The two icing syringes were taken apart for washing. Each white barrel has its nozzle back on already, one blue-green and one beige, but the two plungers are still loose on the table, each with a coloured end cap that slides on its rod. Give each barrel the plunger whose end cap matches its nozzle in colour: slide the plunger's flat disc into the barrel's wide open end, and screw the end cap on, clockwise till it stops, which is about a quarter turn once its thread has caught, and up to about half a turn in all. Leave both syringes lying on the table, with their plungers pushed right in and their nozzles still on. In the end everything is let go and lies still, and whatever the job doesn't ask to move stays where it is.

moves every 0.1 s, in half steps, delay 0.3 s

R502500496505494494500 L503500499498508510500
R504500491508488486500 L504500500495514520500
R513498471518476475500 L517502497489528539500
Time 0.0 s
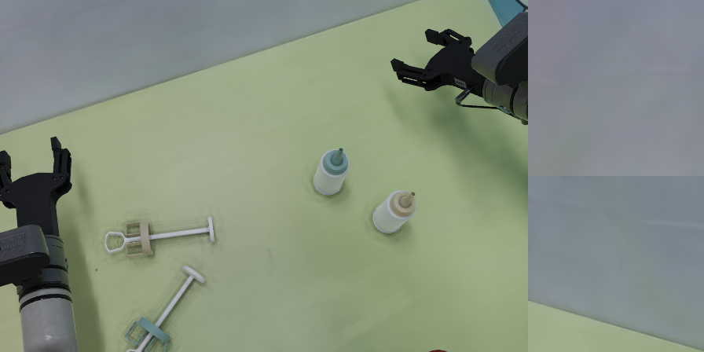C575 R551694351446559561574498567062e596654248 L418692313471525592596501529062e462656188

R521496450526466463500e558480460 L531502494484542554500
R529498427527462460500e569472437 L532502488479542556500
R541496415533460458500 L533504485475538555500e394454462
R539500406531460461500 L521498483481528546500
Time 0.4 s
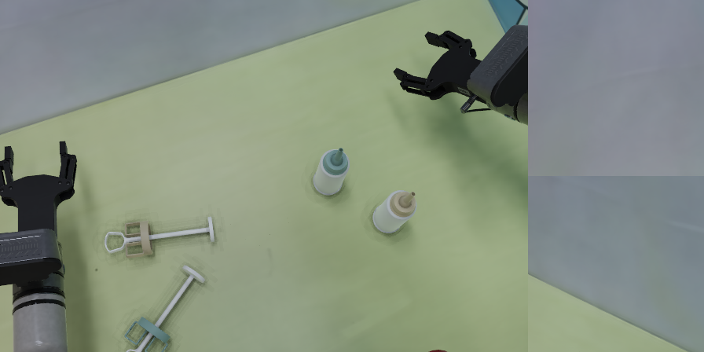C575 R552693347446560559562480576062e600653245 L422692312481526595596524513062e459655187

R534498401530460463500 L499496482485518537500
R533498403530460463500 L519490493488518530500e354382536
R521502444516480479500 L512500492487512523500e358376549
R519500445515480481500 L517500486483516532500e344346576
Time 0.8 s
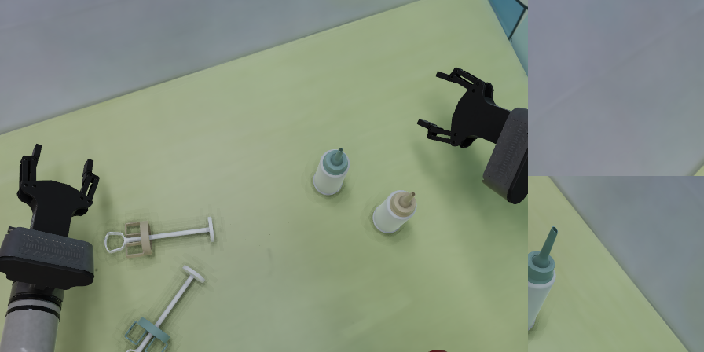C575 R557692329446561557524446581062e610647230 L430693310495535593584553485062e444648182

R513494429529462469500e517448433 L529502476471526544500e328298617
R518502418531460466500e514440427 L537504467462532555500e329264657
R513500429533462467500 L524500458455534559500e350234693
R509500433532462468500 L504492462457530551500e403232717
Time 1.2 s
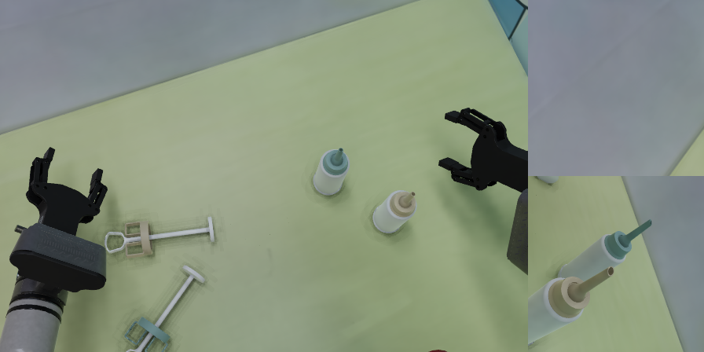C575 R561691315445562556492430571062e613639215 L435695308499544590577558472062e435640184

R503500442532460468500 L489494471457526535500e465254706
R502502448532462468500 L488488483462526526500e513316653
R496502456535460468500 L489488486462528516500e526384582
R492502461535460468500 L497500483462518500500
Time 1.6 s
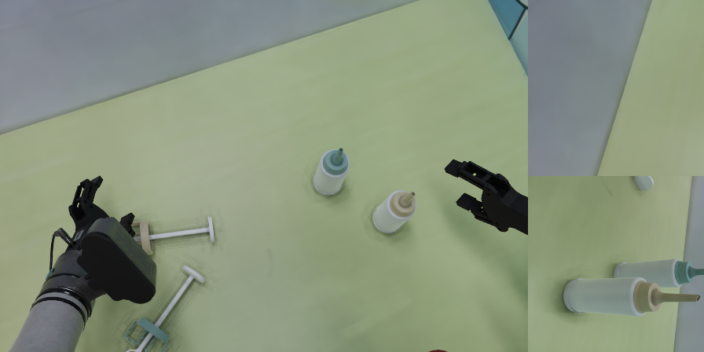C575 R562691300443562554453422541062e613629202 L445701296502572569551559437062e417613203

R486502467537460468500 L496512476466508493500
R487504472537460468500 L501512478468508488500
R486506478537460468500 L500514480468508483500
R485508484537460467500 L505516480466510478500
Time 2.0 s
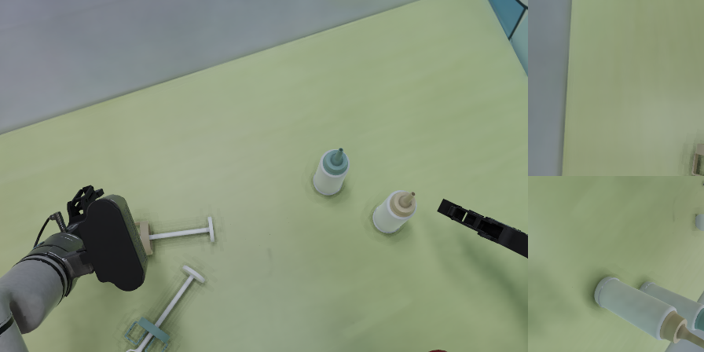C575 R561691291442562553427432500062e610624196 L443702291505589546530542415062e419590222

R485510489537462467500 L511520476464512473500e501580503
R485510493539460467500 L512526468464510473500e515584520
R490510498538462469500 L512528468472508479500
R491510500536464470500 L515520483481508480500
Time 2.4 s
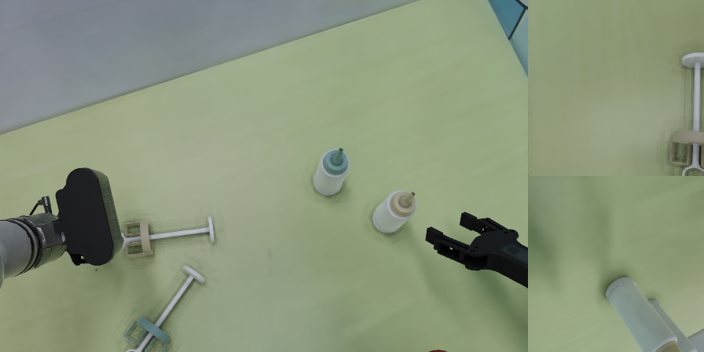C575 R558693287441562553419459458062e606623193 L441703289515595526523523405062e421593225

R493506501525476479500 L512510492487506485500
R497504501517486488500 L519506498493504492500
R500502500507494494500 L513502500497504497500
Re508496502 L506500501
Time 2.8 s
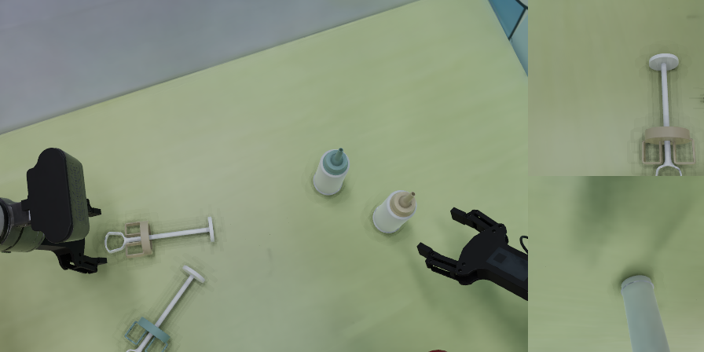C575 R556695286441561553430493429062e604624193 L440707285530595509519503402062e426606230

hold
hold
hold
hold
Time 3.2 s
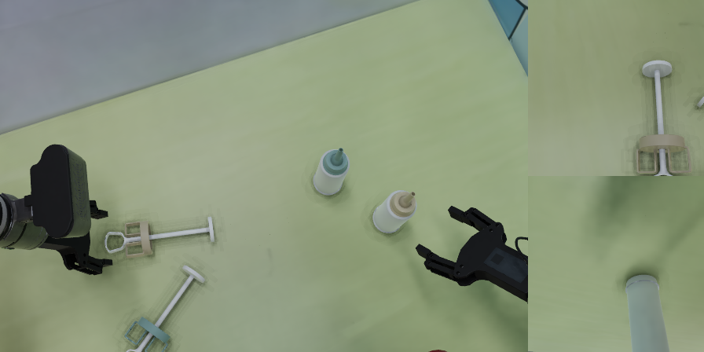C575 R556695286441561554432500426062e603624193 L442708284532595506517500401062e428608233

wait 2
R491512509 L514508504
R485524519 L528518506499500497500
R475538530 L547532508500502496500
R466548540 L559540511500502496500
R463542538e511540543 L551546508
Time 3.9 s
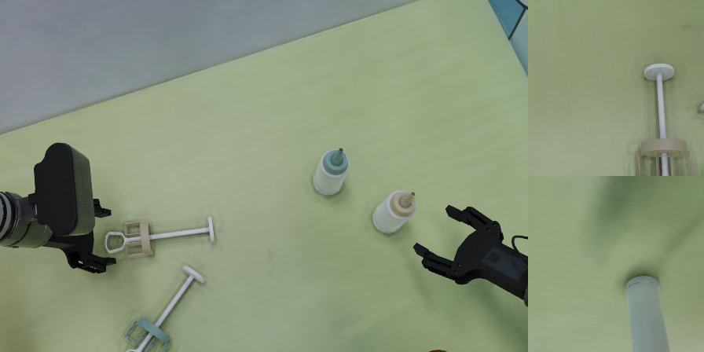C575 R555697287441561553433499426062e604626194 L444709285533594506517500402062e429609233

R465532532e517530541 L535548505501502498500
R478526525 L521542503
R482520520 L518538499
R485512513 L513526500
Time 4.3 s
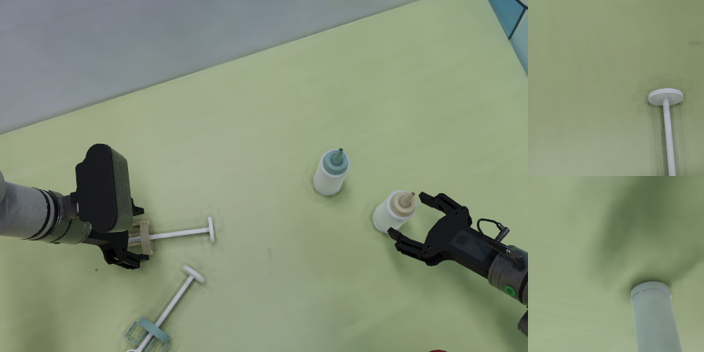C575 R548706294441560554432499427062e604634201 L453716288535593506516500401062e434614236

R490508508e518504517 L511518501
R496506505e520498514 L504510500
R502504501 L505502498
hold
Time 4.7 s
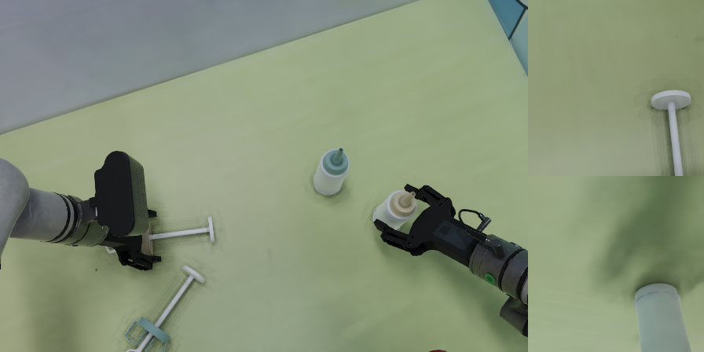C575 R544709298441560554432499426062e605638205 L456723288535593506516500401062e439619238

L496500500
L493502501
L494502499
hold
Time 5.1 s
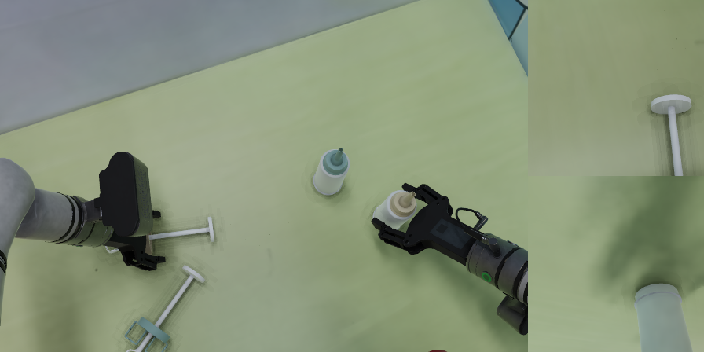C575 R544710298441560554433500426062e607638206 L458723288536593506516500401062e440620238

hold
L496500500
hold
hold
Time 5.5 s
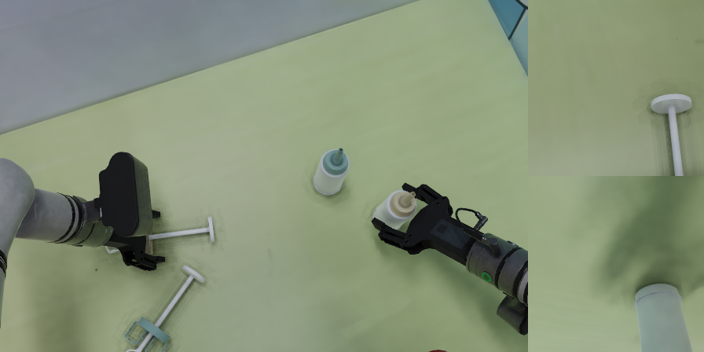C575 R544710298441561554433500426062e607638206 L457724288536593506516500401062e440620238

hold
hold
R500500500502500501464 L500500500500500500472
R500500500502500501464 L500500500500500500472
R503502499497500501477 L500500500500500500483
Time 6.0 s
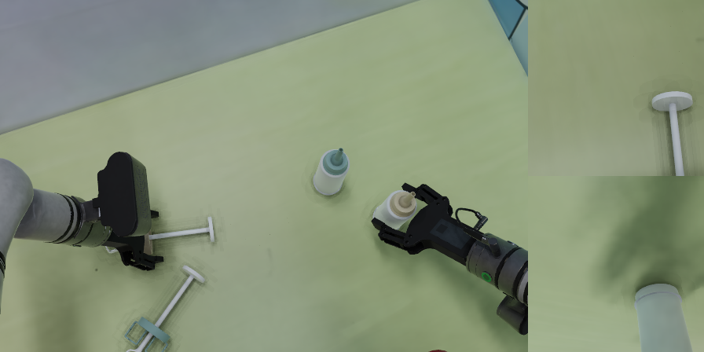C575 R544710298441560554433500426062e607638206 L457724288536593506516500401062e440620238

R503502499498500499485 L500500500500500500484
R501502498501498498485 L500500500500500500484
R501502498500500500485 L500500500500500500484
R499486497502502505490 L500492500
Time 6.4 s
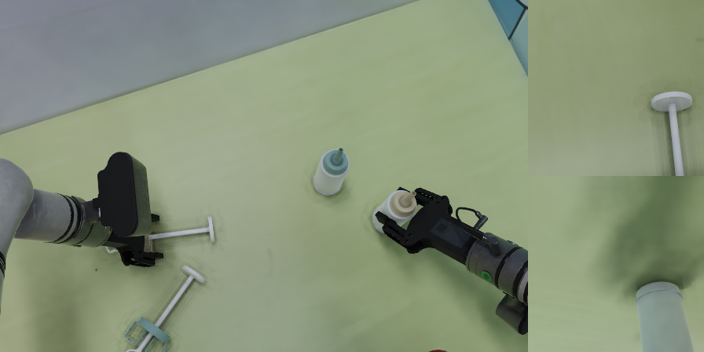C575 R544709298441560554432499426042e607638207 L457724288536593506516500401051e440620238

R495472496503504508490 L501484498
R484442492504508524490 L498460495497496503490
R471418487507510536490e486474463 L495440491494494504490
R458410485504514553490 L494422493494492504490
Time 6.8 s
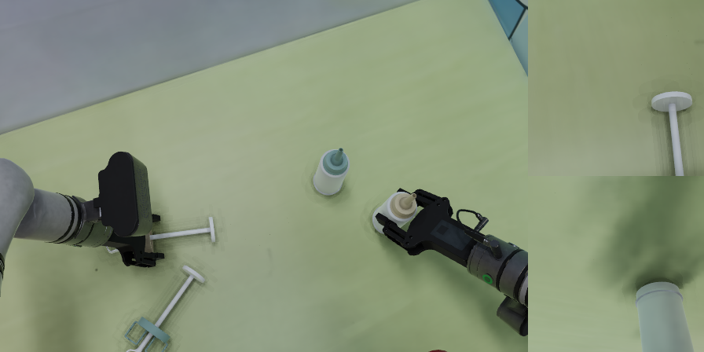C575 R544708297440559554432499426042e607637205 L457723288536593505516500401051e438618238

R446406488506514564490 L497414488491488505490
R434402509499512574490 L500410491492488503490
R427402524494504576490e481540533 L499408497495488502490
R422412541485496572490e511550562 L502408510498488499490
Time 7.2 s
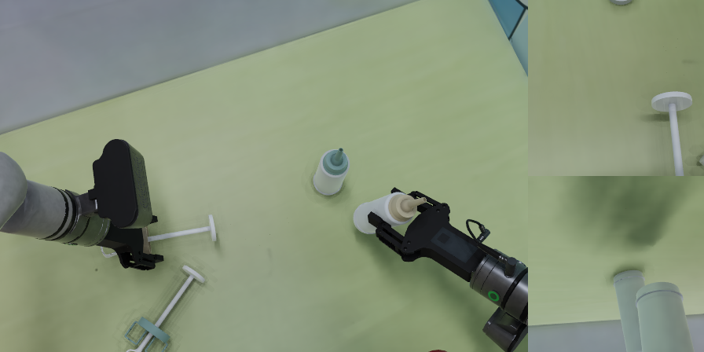C575 R537692294430537561431483430042e602634200 L459710285534594502523494403051e431608235

R420424554475488568490 L503410521503488495490
R422438570466486559490 L507420538510488487490
R424446580458484553490 L507428552516492483490
R433462575451484544490 L511446562521494479490
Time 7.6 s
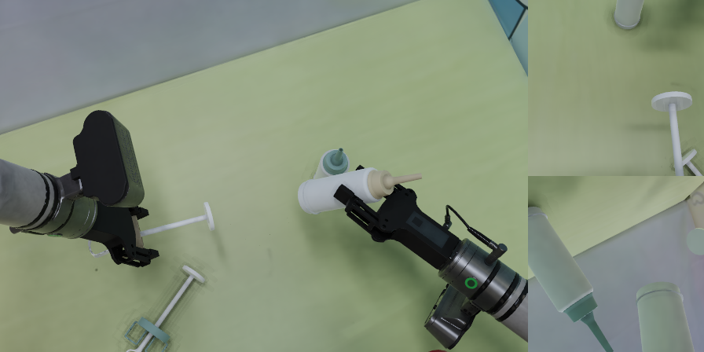C575 R522676300421503561449442437042e598642207 L459692285535594502532490406051e427596233

R439476566448484536490 L516460567525498474490
R457488540463488523490e523508579 L519478544519500478490
R472492518477492512490e521500551 L521490525512500483490
R488498508489496506490 L515498511506500492490
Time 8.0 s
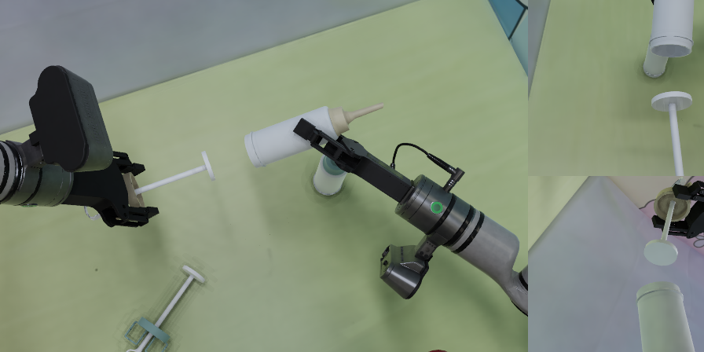C575 R508668315416493554483409461042e600651226 L461678297546587517535499406051e425593231

R495494502 L505500503
R497494501 L504500500
R497492501
R498492499
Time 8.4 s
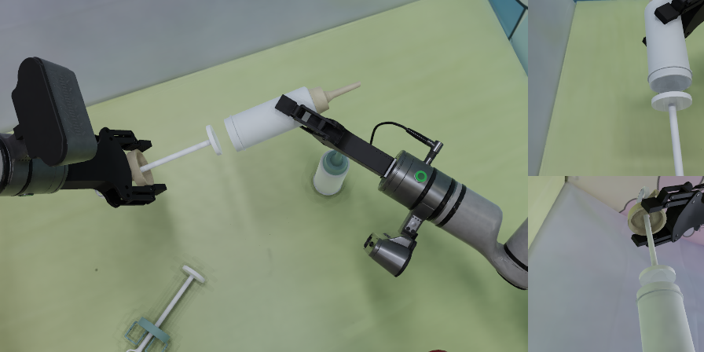C575 R504667319415494552492403475042e603652236 L464676302554581523536503407051e425597230

R498492499
R498494499
hold
hold
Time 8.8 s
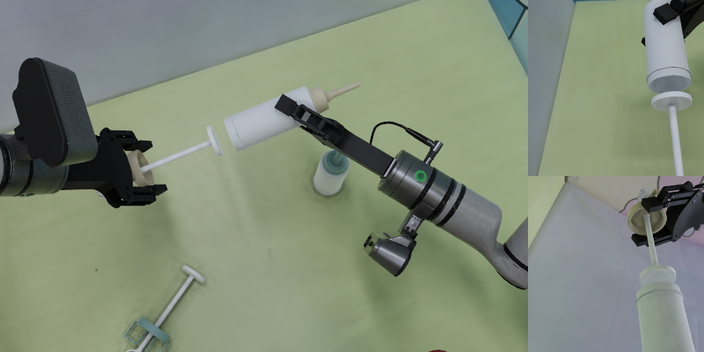C575 R504667319414494551492404475042e603652236 L464676302554581523536503407051e425597230

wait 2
L502500501
L504500502
R500500500501502498490 L507498503
R498500499 L511498505
R495504496 L516498508
R493504497 L519498507
R487504494 L527496508
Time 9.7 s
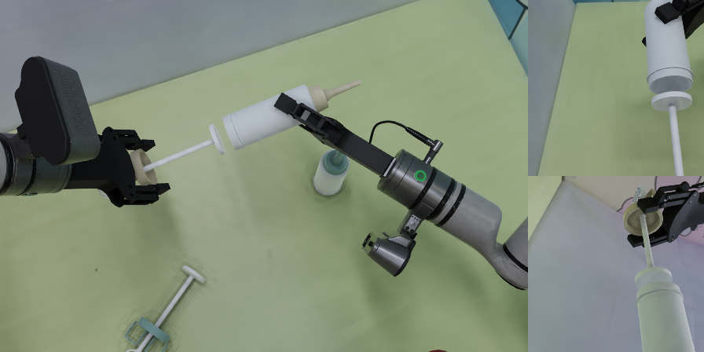C575 R503666319415493552492404474042e603652235 L465676302554581524536503407051e425597231

R481504493 L534494511
R476504491e494504504 L543492516
R473504487e491504505 L553490518
R476504489 L552490517
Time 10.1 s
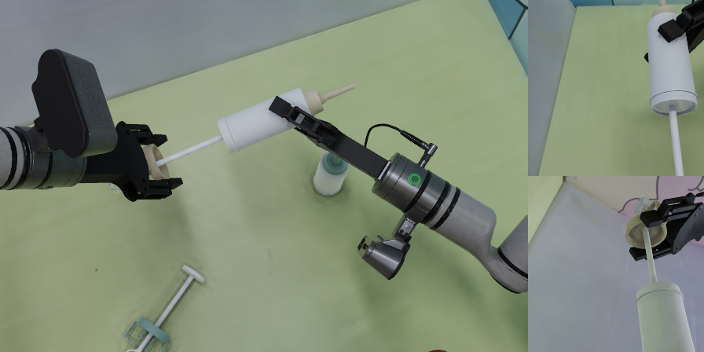C575 R501666318415493552492404475042e602652235 L469676304554581524536503407051e426597232

R476504491 L543490516
R481502493 L533492511
R485502493 L525494507
R491502496498502499490 L518498504503502499490
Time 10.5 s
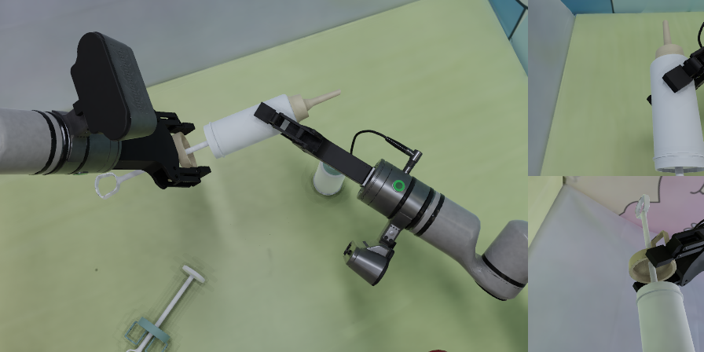C575 R497667317415494552492404475042e600653235 L478674307554581524536503407051e429596235

R493502497 L514498504
R499502497483508494490e523492497 L509498504507504503490
R502502496469512490490e536486494 L511498505515506507490
R507506494458514490490 L515498505519508507490
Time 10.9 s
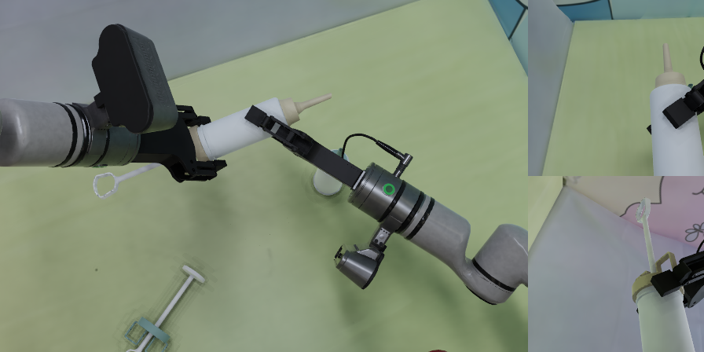C575 R495668316415494553491403476042e599653234 L482673309554581524536504407051e430595237

R508506497455516488490 L512498508521508507490
R508506497453516487490 L510498507521508507490
R506504496453516487490 L508498506523506506490
R506504496450516488490e480510581 L508500506523506506490
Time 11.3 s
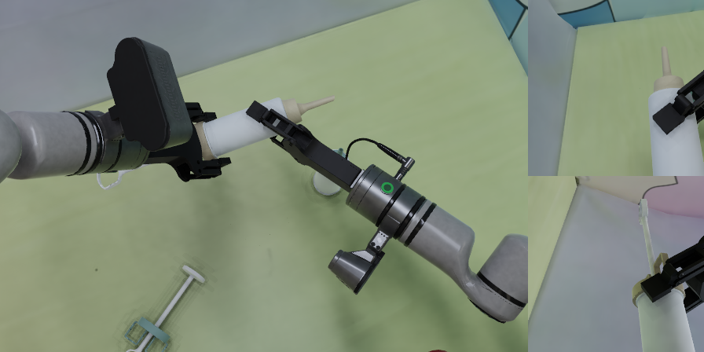C575 R496669317422514560484401501042e603652235 L483674310551580531531516406051e428594234

R506504496450516490490e464510602 L507500508522508506490
R504502495454514490490 L509498509522508506490
R503504493452514494490 L508500506522508506490
R503504493450516495490e439480615 L506500505523508506490
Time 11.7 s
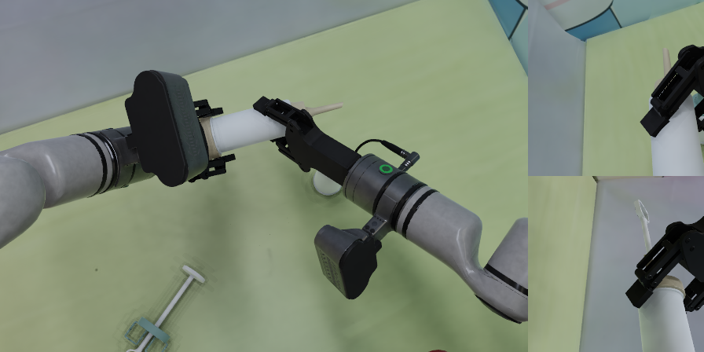C575 R499671317432543560479411540042e600653246 L485674312549577542525533409051e425594230

R503504493451516493490e449462622 L509502504523508506490
R503498497455510493490 L510498507522508504490
R503498497453512496490 L510498507522508504490
R505502494451514497490 L511500505523508502490
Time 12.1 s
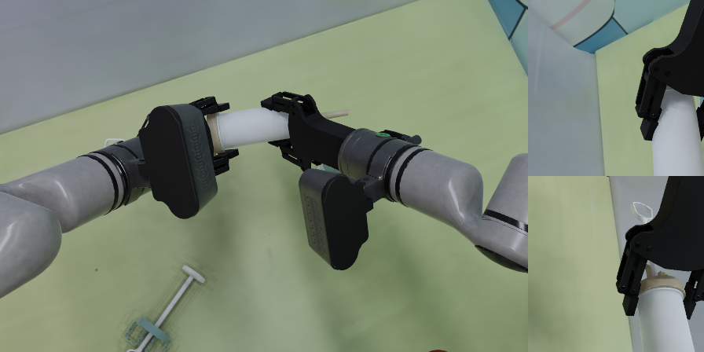C575 R501673316442567547483434573042e588651266 L486674314548571551518549415051e423596227

R507502494451514497490e482456558 L513500506523508502490e493532481
R507502494453514498490e494456552 L513500506523508502490
R510500498452514500490 L514496508526510501490
R509502495451514502490 L510498507524508500490
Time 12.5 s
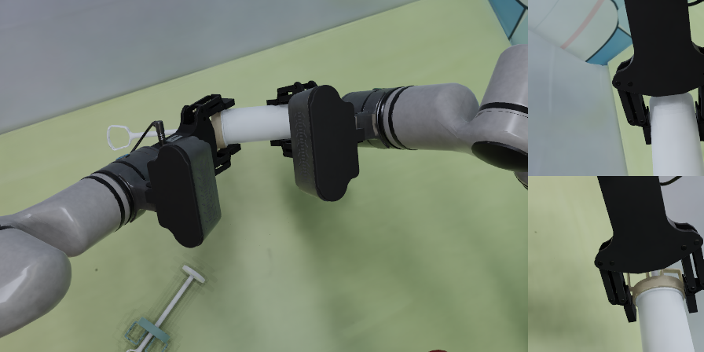C575 R502674316448582525491466593042e579644281 L487674315549563560512563424051e421600224

R509502495451516502490 L510502507521506498490
R509500495450516503490 L507502508521506497490
R509500495450514503490 L508504506522506495490
R510502493449514505490 L512508503520506494490
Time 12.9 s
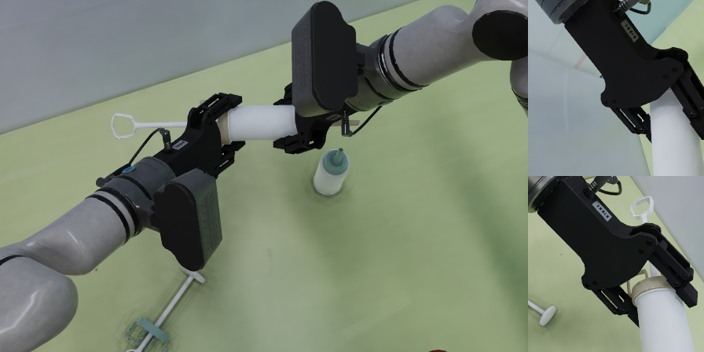C575 R504674315449586500502502600042e577636290 L489674317552553567504577436052e421611218

R510502493449514505490 L512508503518506495490
R510500493451514506490 L514506504518506495490
R508498497453514507490 L513504506519506493490
R507498499467510505509 L512504503514504493490
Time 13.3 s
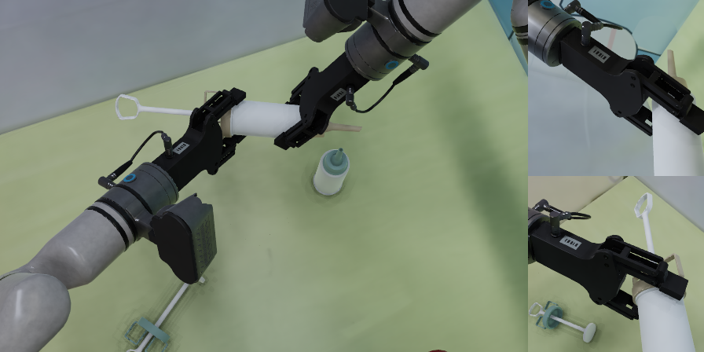C575 R505675314444579474512539591042e575630294 L490673319557540572500587451053e426630209

R505496498479506502500 L510500502507502494490
R503496499490502502500 L506498501
L504498500
hold
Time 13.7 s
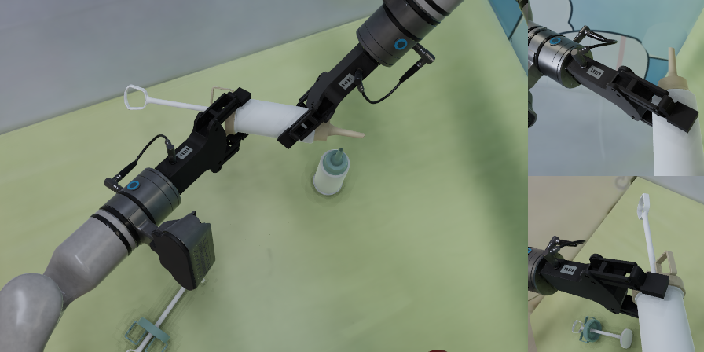C575 R506675313438566458517564575042e573624299 L492674320560530574501592462052e435641206

hold
hold
R501498498500500500490 L501498498500502500514
L502498496500502500511
L493492477500500500508
